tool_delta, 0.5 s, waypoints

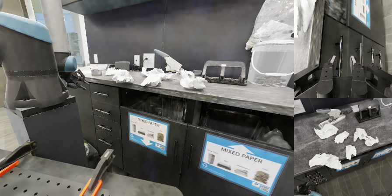R -396 177 756, 67 65 35, -33 69 -65, 28. Camera 150, 1 32 95, 100 -2 0

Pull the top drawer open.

R476512517520501513501
